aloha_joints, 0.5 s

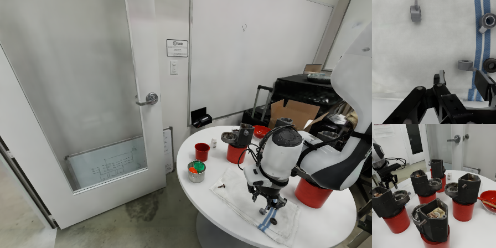R joints 19 54 6 -114 -50 161 -29, 461 245 63, 4 -16 -99, -99 -15 -2, 40. Camera 333 716 607, 71 -53 -46, -59 -81 2
[0.332, 0.942, 0.113, -1.986, -0.869, 2.806, -0.499, 0.48]

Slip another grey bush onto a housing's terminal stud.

[0.336, 0.954, 0.117, -1.997, -0.840, 2.801, -0.512, 0.48]
